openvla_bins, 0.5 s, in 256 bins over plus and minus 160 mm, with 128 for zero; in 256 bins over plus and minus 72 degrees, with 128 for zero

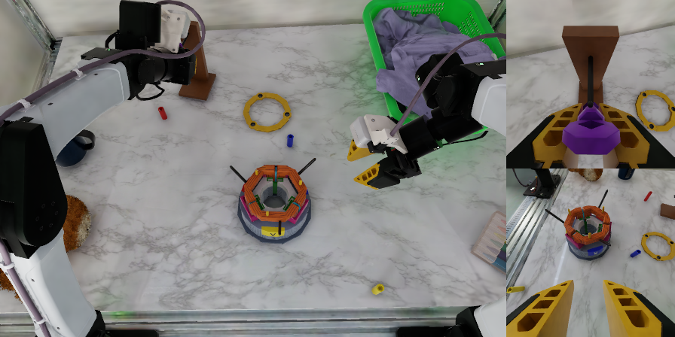R 178 -1 630, -70 42 58, -16 -88 45, 36. L -148 -222 766, 20 -31 93, 97 19 -15, 19. Camera 696, -5 -45 -89

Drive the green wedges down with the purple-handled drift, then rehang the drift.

128 128 128 128 128 128 99 128 128 128 128 128 128 0
